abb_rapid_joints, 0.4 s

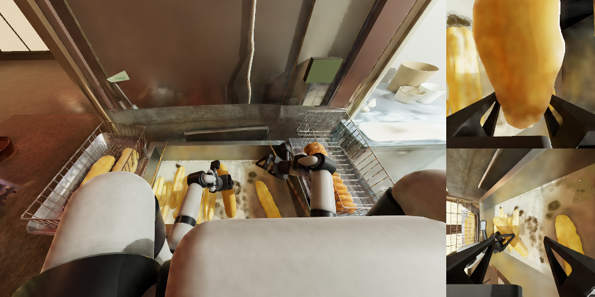R joints 18 -1 14 -121 26 83 -17, 482 -121 259, 48 60 -64, -1 -73 -69, 90. L joints 14 7 -8 -99 27 58 -3, 466 52 142, 38 -48 -79, -8 -87 49, 66. Torso joints 720. Base. Camera 63 63 841, 68 0 -73, -1 -100 -2
T_ROB_R: MoveAbsJ [17.9,-1.3,13.9,-121.5,26.5,82.8,-17.5], vmax, fine, tool0;
T_ROB_R: g_MoveTo 89.9;
T_ROB_L: MoveAbsJ [14.4,7.2,-8.1,-99.4,26.9,58.2,-3.3], vmax, fine, tool0;
T_ROB_L: g_MoveTo 66.2;
Set_torso [720.0];
Set_base [0.0,0.0,0.0];

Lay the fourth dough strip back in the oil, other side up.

T_ROB_R: MoveAbsJ [17.9,0.6,13.5,-121.0,31.5,81.5,-12.4], vmax, fine, tool0;
T_ROB_R: g_MoveTo 90.0;
T_ROB_L: MoveAbsJ [16.5,6.0,-15.3,-95.9,16.3,51.2,6.2], vmax, fine, tool0;
T_ROB_L: g_MoveTo 64.8;
